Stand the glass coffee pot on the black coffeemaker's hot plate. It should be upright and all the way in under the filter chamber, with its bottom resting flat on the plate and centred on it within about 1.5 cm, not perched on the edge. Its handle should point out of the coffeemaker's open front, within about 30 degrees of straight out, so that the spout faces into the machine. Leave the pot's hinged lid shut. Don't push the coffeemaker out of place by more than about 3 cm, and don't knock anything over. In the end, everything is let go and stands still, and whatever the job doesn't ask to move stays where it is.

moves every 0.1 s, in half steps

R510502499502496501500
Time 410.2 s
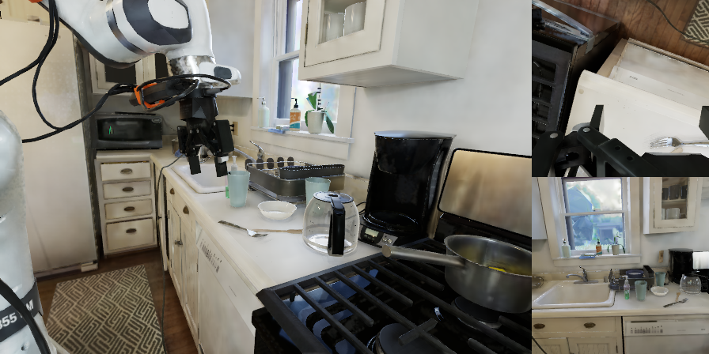C513 R473539387515599496428513568088e392442298

R522502499503494499500
R549506499507484500500
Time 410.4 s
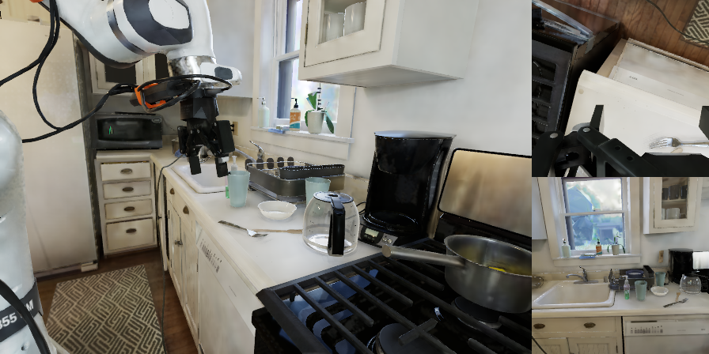C513 R474539387515599497427513567088e392442298

R577510500512476500500
R574510498510480499500
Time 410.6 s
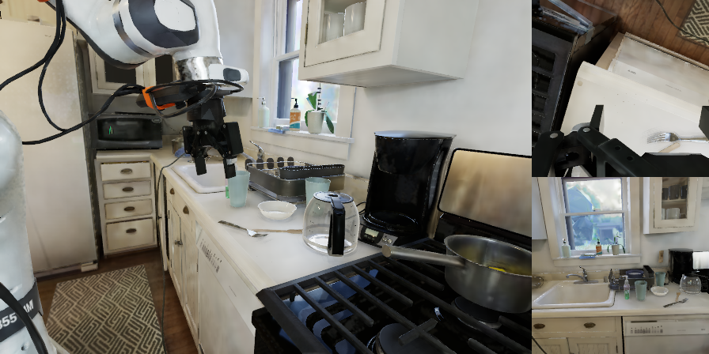C513 R478540388514599502424510564088e394441298

R585512495508478498500
R593510497509474496500
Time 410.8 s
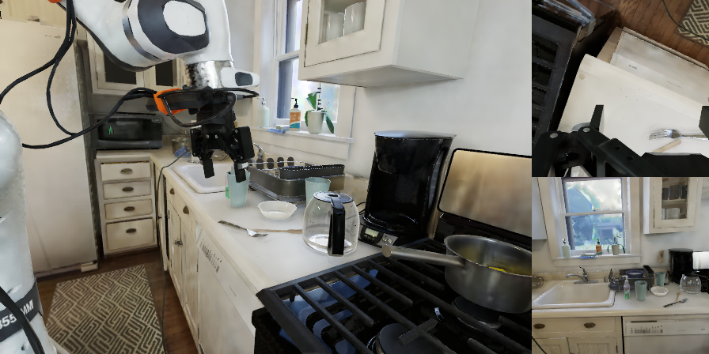C513 R481541387514599504422508562088e396441299

R606510498512470496500
R614510496512468496500
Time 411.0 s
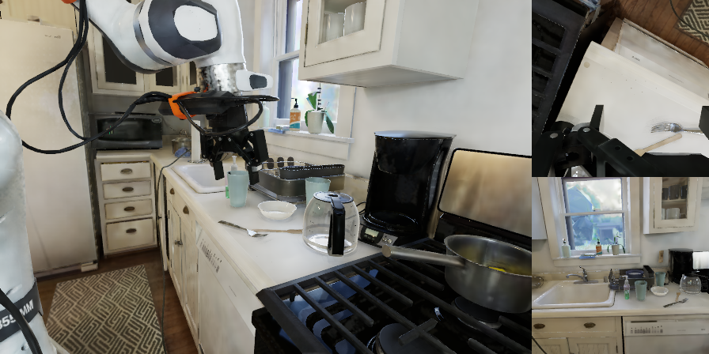C513 R489542387514599510417506555088e400439301

R616512497512468496500
R613512502511466497500
